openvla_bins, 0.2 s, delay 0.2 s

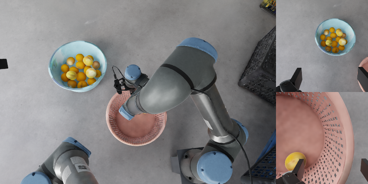R -43 -5 1212, -7 30 95, -29 -92 27, 88. L -442 -82 581, -9 -18 98, 99 -7 8, 88. Camera 1323, 5 -32 -95

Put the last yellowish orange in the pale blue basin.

149 144 122 128 121 105 255 128 128 128 128 128 128 255
